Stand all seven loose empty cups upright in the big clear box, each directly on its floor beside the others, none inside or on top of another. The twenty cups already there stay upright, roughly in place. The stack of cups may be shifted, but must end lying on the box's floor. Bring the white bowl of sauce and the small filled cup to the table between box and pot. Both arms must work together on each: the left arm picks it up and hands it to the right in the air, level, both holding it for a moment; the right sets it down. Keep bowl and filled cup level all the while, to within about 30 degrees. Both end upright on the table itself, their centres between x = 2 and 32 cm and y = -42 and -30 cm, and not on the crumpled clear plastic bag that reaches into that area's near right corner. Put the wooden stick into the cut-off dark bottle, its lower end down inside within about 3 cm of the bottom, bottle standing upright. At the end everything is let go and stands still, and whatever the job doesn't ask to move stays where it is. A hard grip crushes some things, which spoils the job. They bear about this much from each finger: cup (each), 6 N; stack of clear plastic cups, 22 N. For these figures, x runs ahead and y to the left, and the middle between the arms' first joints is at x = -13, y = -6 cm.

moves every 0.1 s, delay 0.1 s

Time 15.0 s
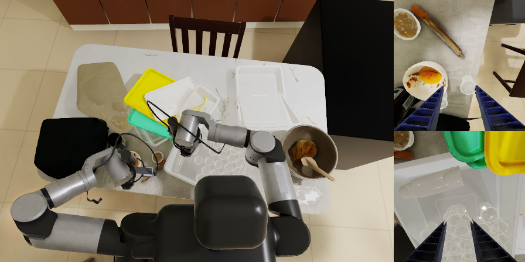C571 R490775321500600500553501585041e547696301 L419775287501600501504501400055e386669247

R494508501 L472513488499494501500
R498503500 L479512490500495501500
L490507495
L494502497
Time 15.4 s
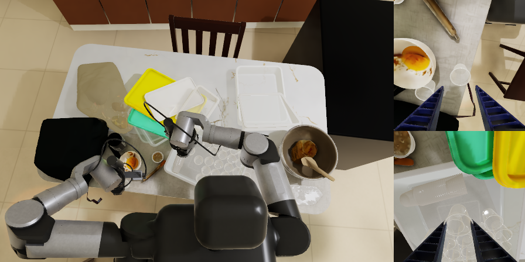C571 R488777321500600500554500584041e543696300 L411779283500600500511500401055e386665243

hold
hold
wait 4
R498509501 L500509501
R496519502 L500517501
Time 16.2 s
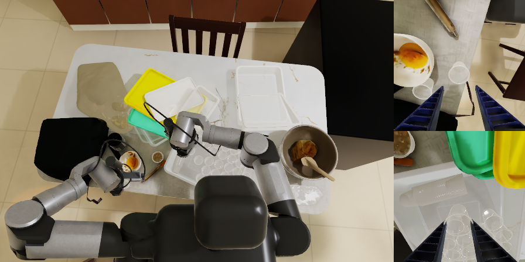C571 R487778321500600500554500584041e543698300 L410780284500600501511501401055e386666243

R498524501 L501523499
R500524501 L500524499
R501521500 L501520499499500500495
R500518499 L501515500499500500495
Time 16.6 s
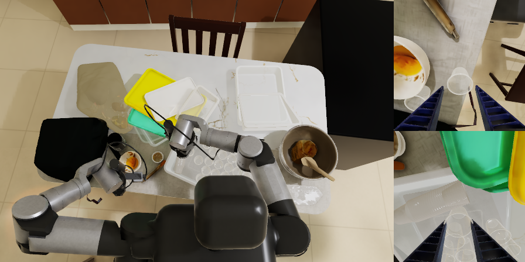C571 R487788322500600500554500584042e540701298 L411789284500600500511500401054e385672246

R501509500500499500514 L500508500500500500495
R500503499500499500508 L500503499500500500495
L501500500500500500495
L501500500500500500495
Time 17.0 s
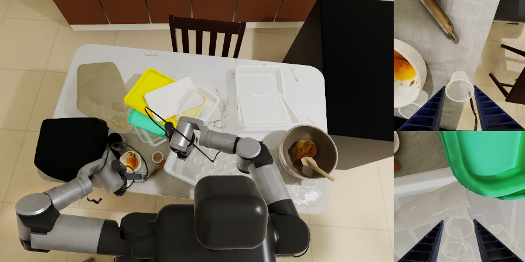C571 R487790322500600500553500585051e540703297 L411791284500600500511500401046e385674247

L501500500500500500495
L501500500500500500495
L501500500500500500495
L501500500500501500495
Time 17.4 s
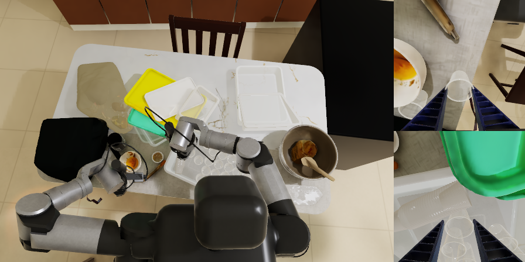C571 R487790322500600500553500585050e540703297 L410791284500600500511500401041e385674247

hold
R500485500 L501486500
R500471500 L500473501500500500509
R507457494501498501500 L500455504
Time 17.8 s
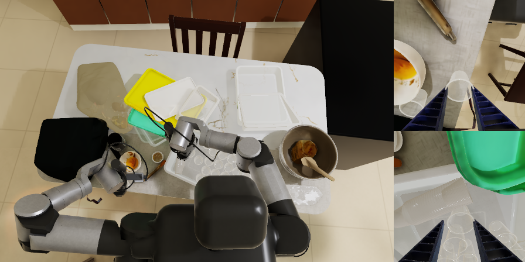C571 R487785321500600500553500585050e543700299 L411786283500600499511499401041e386670245

R515452483501496500500 L503443503
R531470474500491500506 L522455514501496500500
R544490469500487501506 L540472522501491500500
R559500477500487500500 L554488525502490499500
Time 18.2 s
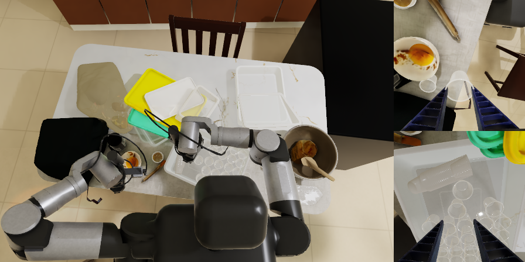C571 R500773312500600500544500590055e558694302 L419769287500600499519499402041e388666246

R562501487500486500500 L556497526502489500500
R563501495500487500500 L558501526501490499500
R563501496499488500500 L556502528501489499500
R563501497500489500500 L556502528501489500500e532547552
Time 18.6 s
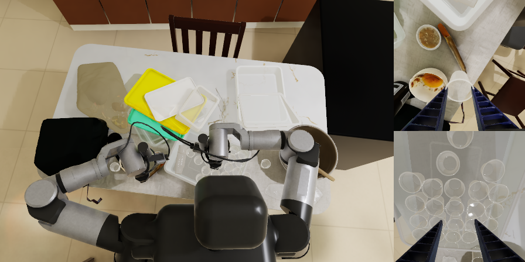C571 R526773310500600500525500597055e584692299 L443769297500600500536500407041e393683266

R563501496500489500500 L556502527500489500500e539542549
R563500496500489500500 L557502526500488499500
R563500497500489500500 L555502527501487500500
R560502497500489500500 L554503526500488500500
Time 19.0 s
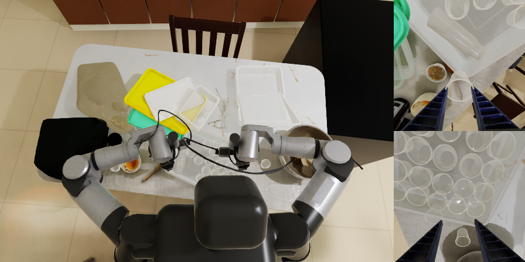C571 R553773309500600500507499600055e606687288 L467770308501600500553500415041e410697285

R557504497500490500500 L554503526500488500500
R548508497499492500500e528494465 L551503525500488501500
R540512496499494500500e520498471 L548504523500488501500e550496521
R528512497500496501500 L539508520500489501500e541494514
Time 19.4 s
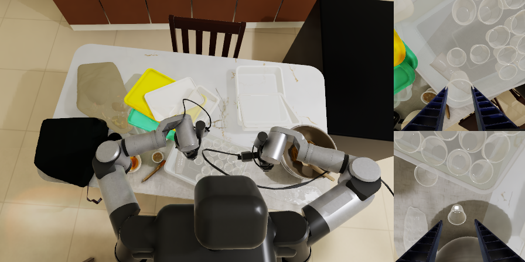C571 R573776308500600500492500600055e619683275 L489772318501600499567499425041e430701296

R522511497500497500500 L531511518501491501500
R511506498 L521514512500493500500
R504502500 L514514508500495500500
L505508505
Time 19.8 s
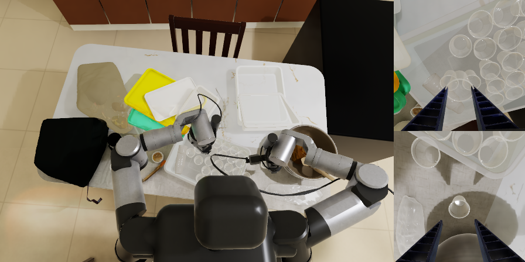C571 R578779307500600500489500599055e622683270 L499776323500600500574500432041e442701299

L501503502
L499501502
hold
hold
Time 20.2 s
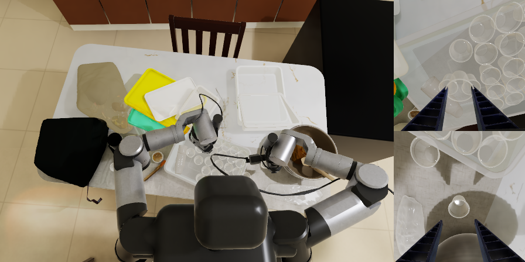C571 R579779308500600500489500599055e622683271 L500777324500600500574500433041e444702299

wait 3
R501509500 L500509500
R501518500 L501519499500499500500
R501524497 L500524498
R501525498 L500523499
R501521498500500500495 L500520499
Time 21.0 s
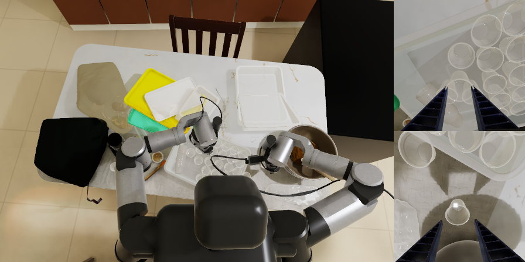C571 R579788308500600500489500599055e621687271 L500786324500600500575500433041e445705298

R501517498500500500495 L500517498
R501509498500501500495 L499509499500499500514
R500503498499501500495 L499503499500499500508
R500500499500500500495
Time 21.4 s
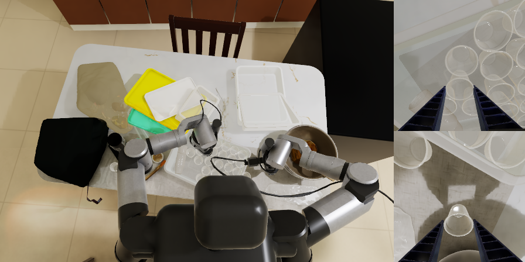C571 R579792308500600500490500599049e621689272 L500790324500600500575500434051e445708298

R500500500500500500495
R500500500500500500495
R501500500500500500495
R500500500500500500495
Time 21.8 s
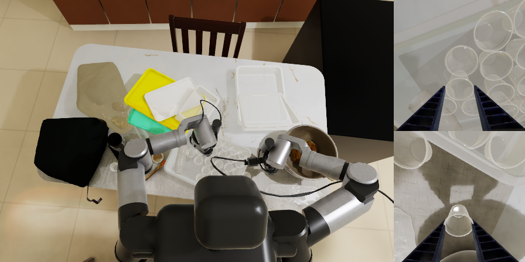C571 R579792308500600500489500599042e621689272 L500790324500600500575500434050e445708298

R500500500500500500495
hold
hold
R500486500 L500487500
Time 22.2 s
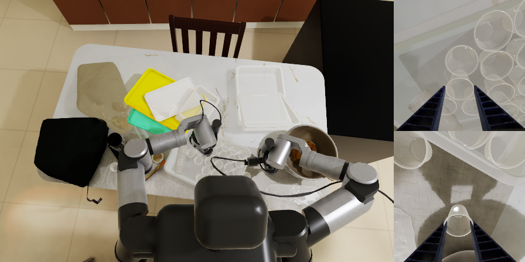C571 R579792308500600500489500599040e621688271 L500790324500600500575500434050e444707298

R500472500 L500473500
R499453503 L490459500500501500507
R497442502 L477454497500501500507
R475454503501508500500 L459470495
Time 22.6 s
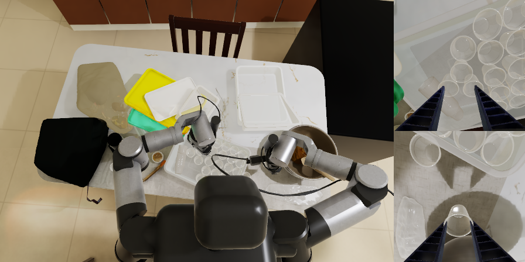C571 R579775307500600499490501600040e621683272 L495776322499600499575500434055e437702297

R454470501501516500500 L448489491
R440488497501518500500 L440500487500501500500
R438498498501520500500e465529542 L442500487
R437503496500519500500e458530541 L442500487499502500500
